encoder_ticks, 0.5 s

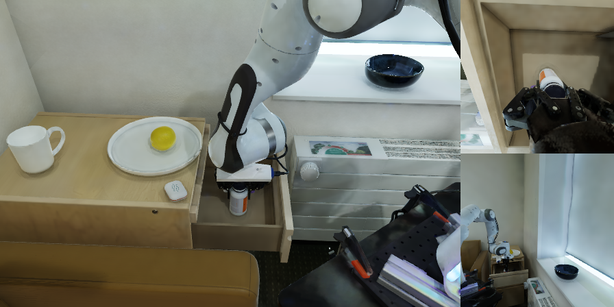R joints 26 58 -7 -110 23 168 33, 529 160 77, 0 0 -100, 56 83 0, 51. Camera -71 564 829, 66 -41 -64, -53 -85 0
2348,2711,1969,793,2309,3955,2419,51

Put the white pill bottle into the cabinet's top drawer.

2348,2705,1969,786,2309,3957,2418,75
